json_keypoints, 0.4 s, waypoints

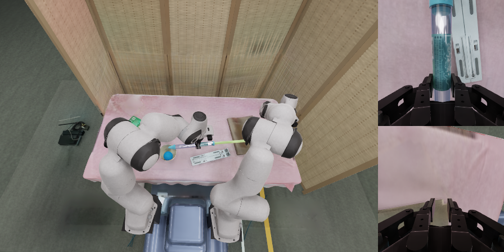R 472 -569 111, -29 -6 -95, -94 -17 30, 21. L 379 -52 113, 0 0 -100, -98 -18 0, 26. Camera -171 -36 1248, 52 4 -85, 8 -100 1
{"right": {"points": [507.7, -562.4, 225.4, 491.7, -565.7, 104.7, 453.1, -572.7, 117.1]}, "left": {"points": [379.4, -52.3, 233.0, 357.0, -56.6, 113.0, 401.9, -48.3, 113.0]}}

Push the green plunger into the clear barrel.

{"right": {"points": [486.5, -524.5, 224.4, 471.0, -527.8, 103.7, 432.3, -534.8, 115.9]}, "left": {"points": [367.4, -71.5, 233.1, 357.4, -73.5, 113.1, 377.5, -69.7, 113.1]}}
